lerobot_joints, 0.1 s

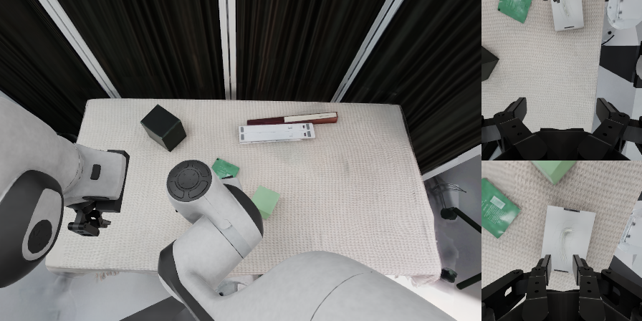R joints 21 0 23 -144 0 144 72, 334 69 141, 0 0 -100, -96 -29 0, 28. L joints 1 -41 -1 -152 1 113 45, 337 251 323, 2 3 -100, -100 1 -2, 85. Camera 216 -2 849, 37 -1 -93, 1 -100 2
{"right_j1.pos": 21.2, "right_j2.pos": 0.2, "right_j3.pos": 22.7, "right_j4.pos": -144.4, "right_j5.pos": -0.3, "right_j6.pos": 144.5, "right_j7.pos": 72.2, "right_grip.pos": 33, "left_j1.pos": 0.9, "left_j2.pos": -40.9, "left_j3.pos": -1.1, "left_j4.pos": -152.4, "left_j5.pos": 1.0, "left_j6.pos": 112.8, "left_j7.pos": 45.0, "left_grip.pos": 100}

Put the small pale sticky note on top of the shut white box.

{"done": true}
